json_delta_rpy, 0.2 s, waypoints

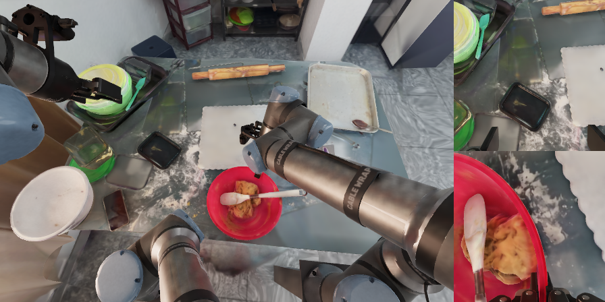R 346 -52 80, -41 15 -90, 84 -31 -44, 9. L 368 343 430, 46 1 -89, 3 -100 0, 87. Camera 70 4 773, 47 9 -88, 9 -99 -5

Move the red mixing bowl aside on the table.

{"right": {"position": {"x": 0.0, "y": 0.0, "z": 16.0}, "rotation": {"roll": 0.0, "pitch": 0.0, "yaw": -0.3}, "grip": 0.00}}
